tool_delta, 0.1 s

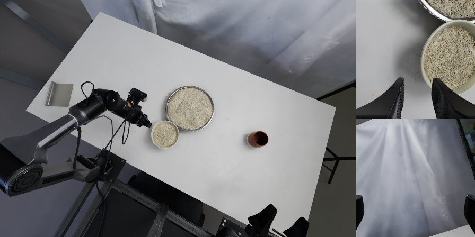R 277 466 -132, 45 -35 82, 88 32 -35, 100. L -139 667 171, 35 93 -6, 77 -33 -55, 25. Camera 786, 0 96 26, 100 0 0

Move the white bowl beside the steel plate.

L499510527495492501499
